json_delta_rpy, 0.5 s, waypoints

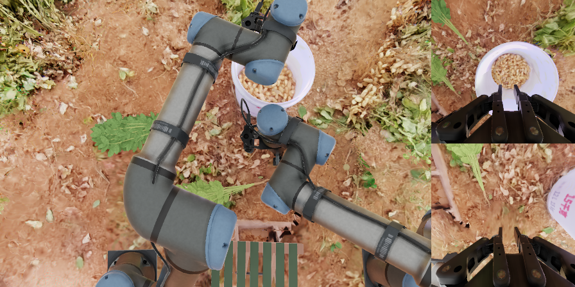R 392 -66 219, -15 -24 -96, 99 -7 -13, 26. L 647 -19 340, 1 -1 -100, 88 -47 1, 26. Camera 270 158 1304, 14 -2 -99, -3 -100 1

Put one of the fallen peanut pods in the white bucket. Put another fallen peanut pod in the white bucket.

{"right": {"position": {"x": 11.1, "y": 35.4, "z": -124.1}, "rotation": {"roll": -0.9, "pitch": 2.6, "yaw": 11.6}}, "left": {"position": {"x": 9.4, "y": 157.0, "z": -34.4}, "rotation": {"roll": -1.2, "pitch": -2.4, "yaw": -5.3}}}
